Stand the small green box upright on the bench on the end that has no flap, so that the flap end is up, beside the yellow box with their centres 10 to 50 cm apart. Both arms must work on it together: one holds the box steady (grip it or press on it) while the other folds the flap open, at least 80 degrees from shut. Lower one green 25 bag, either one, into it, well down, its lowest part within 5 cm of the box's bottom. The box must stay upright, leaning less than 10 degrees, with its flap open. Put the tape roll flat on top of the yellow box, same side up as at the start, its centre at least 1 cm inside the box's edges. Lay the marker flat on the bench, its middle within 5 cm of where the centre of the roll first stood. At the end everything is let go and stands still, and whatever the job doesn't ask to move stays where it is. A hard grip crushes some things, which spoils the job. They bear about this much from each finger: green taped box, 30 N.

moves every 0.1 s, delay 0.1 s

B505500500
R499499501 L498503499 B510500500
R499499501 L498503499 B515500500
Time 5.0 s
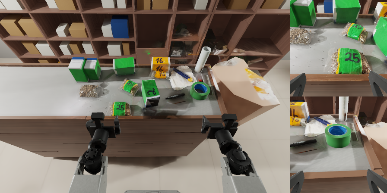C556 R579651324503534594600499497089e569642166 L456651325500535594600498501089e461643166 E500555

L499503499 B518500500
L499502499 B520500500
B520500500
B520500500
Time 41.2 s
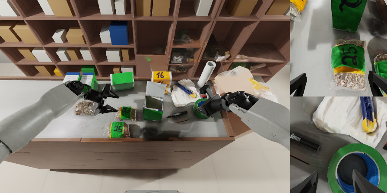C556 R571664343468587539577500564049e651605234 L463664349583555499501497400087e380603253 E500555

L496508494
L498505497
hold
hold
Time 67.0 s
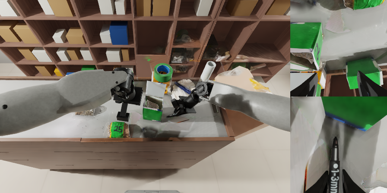C556 R540679340452586486472500596018e636592274 L483636336504596529401499516055e382582274 E500555

R501500500500500500492
R500500500500500500495
R500499499500500500495
R501499499500500500505
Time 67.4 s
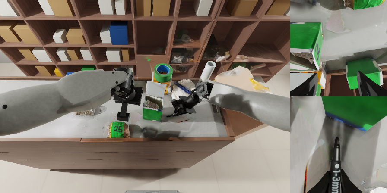C556 R540679340451586486472500596016e636592274 L483636336504596529401499516055e382582274 E500555

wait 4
R505490501
R511480501
R526477505
R539478509
R550485512
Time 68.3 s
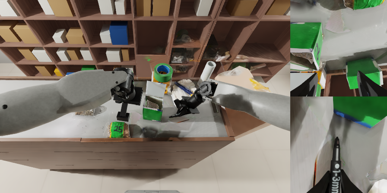C556 R543676338452586484470501595016e639591273 L483636336504596529401499516055e382582274 E500555

R555491513
R556496512
R554496511e514495484
R544499509e509499487
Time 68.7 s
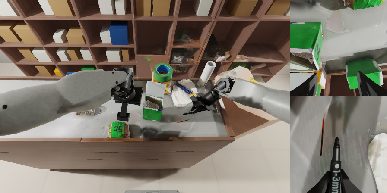C556 R563674342452586485471500596016e646586267 L483636336504596529401499516055e382582274 E500555

R535505507
R521513500
R509514499
R502509501
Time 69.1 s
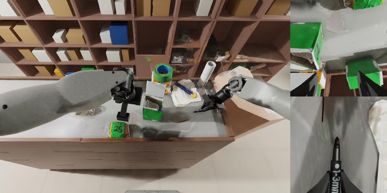C556 R578676345452587487472499596016e649586263 L483636336504596529401499516055e382582274 E500555

R497503502
R498499502
R499497503
R500497503
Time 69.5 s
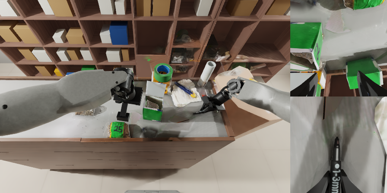C556 R578679345451586486472500596016e648587263 L483636336504596529401499516055e382582274 E500555

R500497502
R500497502
R500497502
R500497502
R500497502
R500498502
hold
hold
R500498500
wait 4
R500499500500500500519
R500498500500500500519
R499498500500500500513
hold
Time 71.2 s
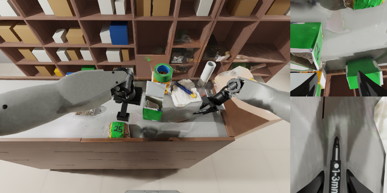C556 R578679345452586486471500596032e648587264 L483636336504596529401499516055e382582274 E500555

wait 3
R501490500
R502481501
R504469501
R509460503
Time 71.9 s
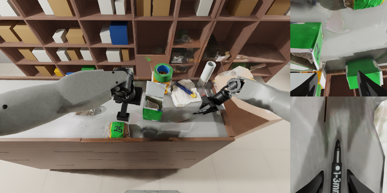C556 R577677344452586485471500596033e648587263 L483636336504596529401499516055e382582274 E500555

R512452506
R513449507
R512455505
R510462504
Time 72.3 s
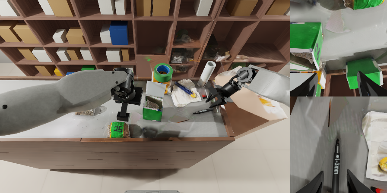C556 R581659346452586486471500596033e653580261 L483636336504596529401499516055e382582274 E500555

R506479501e504496495
R502491500e501501497
R501503496
R501506494
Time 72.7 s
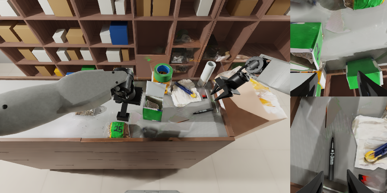C556 R583650349451586488472497596033e655577260 L483636336504596529401499516055e382582274 E500555

R500502496
R500498500
R500498500
R500498500
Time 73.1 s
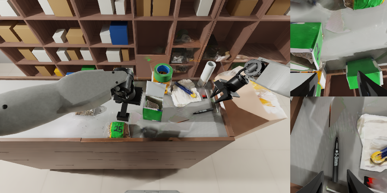C556 R583652347451586486472499596033e655577259 L483636336504596529401499516055e382582274 E500555

R500498500
R500498500
hold
hold
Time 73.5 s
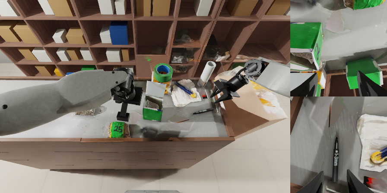C556 R583652347451586486472499596033e655577259 L483636336504596529401499516055e382582274 E500555

hold
hold
hold
hold
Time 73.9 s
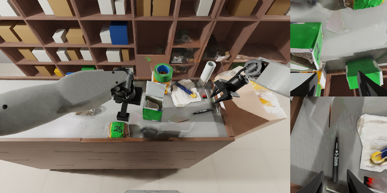C556 R583652347451586486472499596033e655577259 L483636336504596529401499516055e382582274 E500555

hold
hold
hold
hold
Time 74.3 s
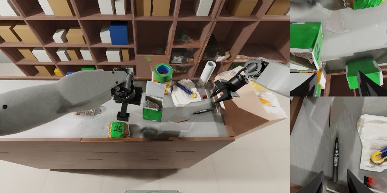C556 R583652347451586486472499596033e655577259 L483636336504596529401499516055e382582274 E500555

done
